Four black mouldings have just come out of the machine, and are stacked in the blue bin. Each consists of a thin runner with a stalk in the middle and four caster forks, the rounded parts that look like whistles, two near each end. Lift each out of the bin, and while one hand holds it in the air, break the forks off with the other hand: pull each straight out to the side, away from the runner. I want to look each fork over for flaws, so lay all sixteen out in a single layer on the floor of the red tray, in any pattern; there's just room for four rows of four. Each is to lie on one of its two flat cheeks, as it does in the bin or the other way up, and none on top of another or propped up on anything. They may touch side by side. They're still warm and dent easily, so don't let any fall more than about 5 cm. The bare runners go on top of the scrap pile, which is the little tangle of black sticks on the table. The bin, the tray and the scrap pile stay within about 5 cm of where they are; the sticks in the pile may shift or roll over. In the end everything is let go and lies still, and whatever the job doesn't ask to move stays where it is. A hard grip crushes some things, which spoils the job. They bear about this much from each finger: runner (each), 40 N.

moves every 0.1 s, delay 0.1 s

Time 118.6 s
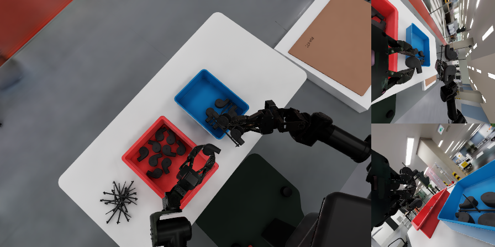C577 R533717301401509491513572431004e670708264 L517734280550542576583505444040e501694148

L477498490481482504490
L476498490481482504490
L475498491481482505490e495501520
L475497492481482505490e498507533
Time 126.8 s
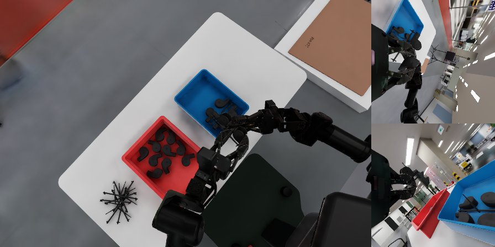C577 R533717301401509491513572431004e670708264 L539695287555537574582463457041e493686162

L452528469481490512490
L452534471478488513490e491483499
L453537471478488512490e492483505
L453537472478489512490
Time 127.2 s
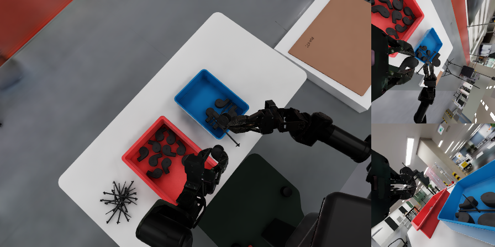C577 R533717301401509491513572431004e670708264 L520709274535567565593469482041e489677160

L452541470477489512490
L454540471477489512490
L454541470477488512490e490473512
L454541470477488512490e492473515
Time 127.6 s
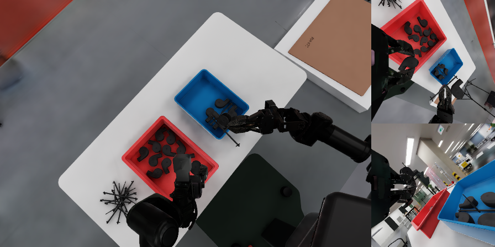C577 R533717301401509491513572431004e670708264 L502726261512590542598484506041e486671164

L461549471480490511490
L473556475484492508490
L492559482491496504490
L504558488496499500490
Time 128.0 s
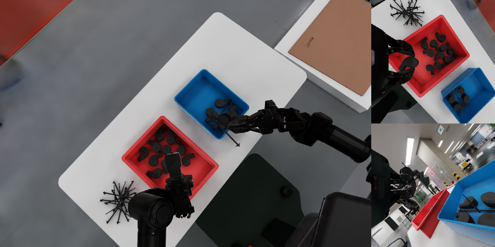C577 R533717301401509491513572431004e670708264 L488748251495597522598500520041e485669167

L510547493e505516496
L507536497e504509498
L502526498
L502521498
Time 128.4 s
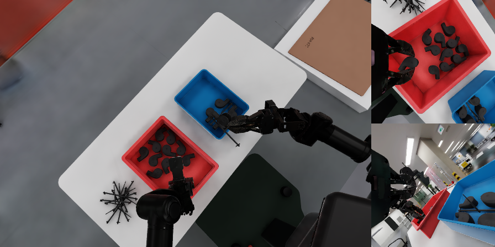C577 R533717301401509491513572431004e670708264 L491763250497598520598499519041e487675167

L501518500
L501518499
L501511499
L501504499
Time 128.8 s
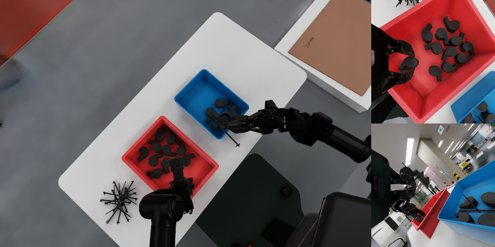C577 R533717301401509491513572431004e670708264 L491770249497598520598499519041e488677167

hold
hold
L500500501501500500514
L500500501501500500507
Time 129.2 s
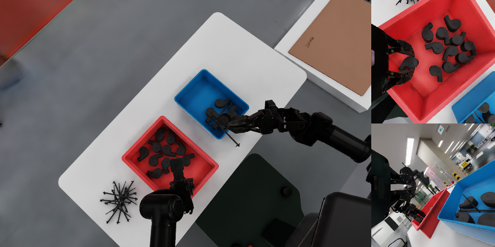C577 R533717301401509491513572431004e670708264 L491770250497598521598499519043e489677167

hold
hold
hold
hold
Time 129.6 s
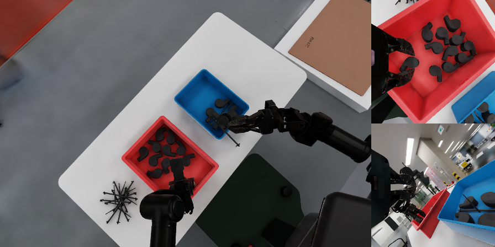C577 R533717301401509491513572431004e670708264 L491770250497598521598499519048e488677167

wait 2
L500491500
L500482500
L498473501
L498469502
L495458505
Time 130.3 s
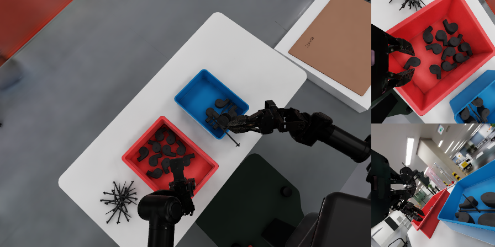C577 R533717301401509491513572431004e670708264 L492761249498598521598498520048e487673167

L492448507
L493439515506505501500
L496437521510510501500
L507448525516516500500e495481487
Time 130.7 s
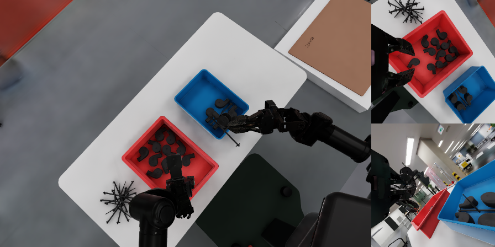C577 R533717301401509491513572431004e670708264 L491738254500596527599496512048e484666165

L515462528521520499500e498491477
L521469525521522499500
L523470525521522498500
L523471524521522498500
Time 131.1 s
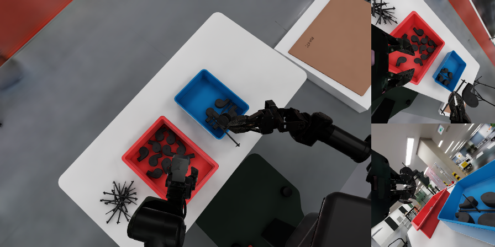C577 R533717301401509491513572431004e670708264 L498723267515583554598496480048e484663157

L523473522520521498500
L524476521519521498500
L522477522519521498500
L521478522519521497500
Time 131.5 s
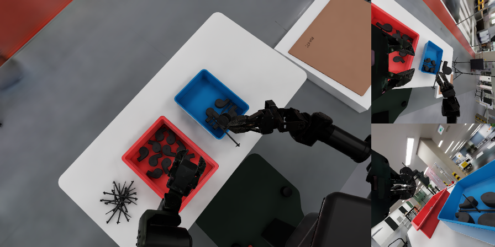C577 R533717301401509491513572431004e670708264 L507710277537563568586505449048e485664150

L519478522520521497500
L519478524520520497500
L518478524519520497500
L519484526516517498500
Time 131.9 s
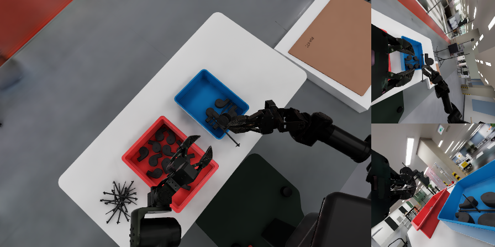C577 R533717301401509491513572431004e670708264 L517699287561540568566522428048e487671156

L520490528513512498500e508525537
L520498524507507498500e508521529
L516504519502502498500
L507504510
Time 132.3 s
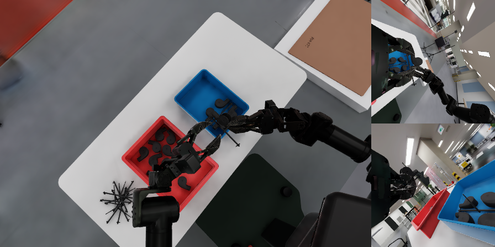C577 R533717301401509491513572431004e670708264 L525697296570531565557530424048e488677167

L502503503
L499502500
hold
hold
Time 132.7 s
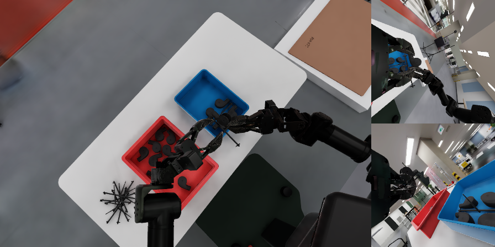C577 R533717301401509491513572431004e670708264 L525697297570531564557529424048e489678169

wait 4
L507503507500499500500
L514506513
L518507512499500500500
L515506511
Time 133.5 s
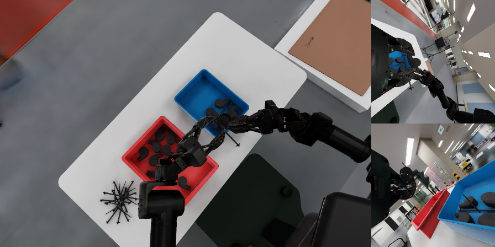C577 R533717301401509491513572431004e670708264 L529699301569532565559529424048e490679171

L513505511
L512504511
L506503506
L502501502
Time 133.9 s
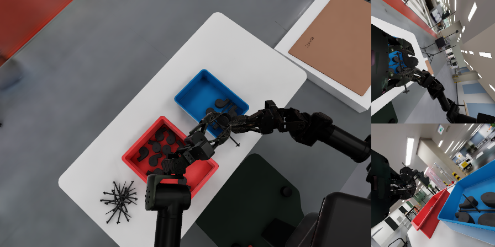C577 R533717301401509491513572431004e670708264 L533701304569532565558529424048e491680175

hold
hold
L499500501500500500480
L499500501500500500480
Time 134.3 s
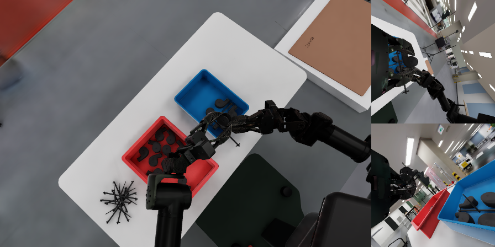C577 R533717301401509491513572431004e670708264 L533701305569532565559528424044e491680175

L500500500500500500485
L500499500500500500490
L500499500500500500490
L500499500500500500490
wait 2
L504492502
L508484505
